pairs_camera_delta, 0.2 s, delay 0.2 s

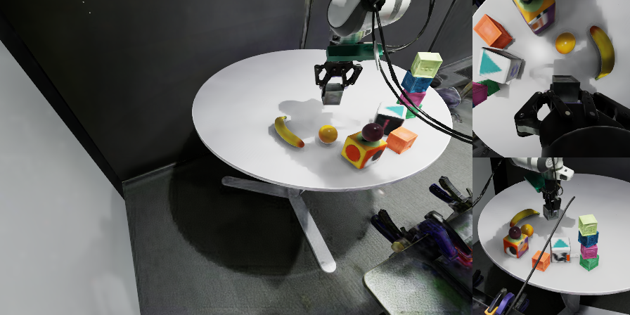R 323 -216 770, 8 72 69, -99 -4 16, 54. Camera 533, -8 -70 -71

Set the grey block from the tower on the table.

position x=-24 y=+44 z=+66 rotation rx=+1.4 ry=+0.9 rz=+0.3 grip=-40
